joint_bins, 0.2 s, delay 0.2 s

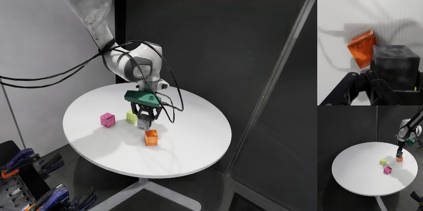R joints -7 30 -3 -116 3 146 -31, 596 -98 100, 1 0 -100, -34 94 0, 49. Camera 104 -481 522, 74 48 -47, 59 -80 11

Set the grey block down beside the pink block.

135 140 127 127 130 140 142 27
